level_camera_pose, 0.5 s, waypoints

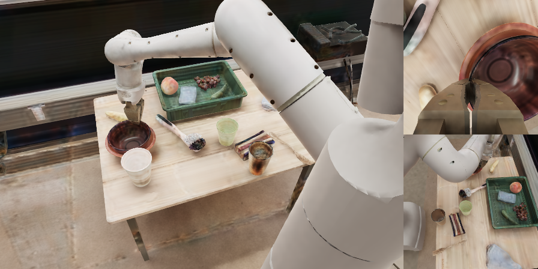R -230 677 707, -2 99 -15, -16 -15 -98, 8. Camera 754, 0 72 69, 100 0 0
R442669427498599485484485402008

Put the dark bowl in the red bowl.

R443668427497599485484485402037
